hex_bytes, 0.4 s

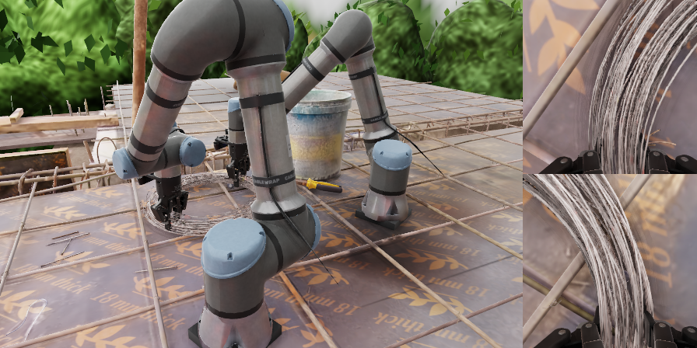R -84 575 1305, 0 100 0, 51 0 86, 43. L -272 576 985, 0 100 0, 51 0 86, 38. Camera 600, 0 38 92, 100 0 0

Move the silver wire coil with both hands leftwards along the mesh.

7FA6F15F3800800800FB17F46F15F7800800800FEE
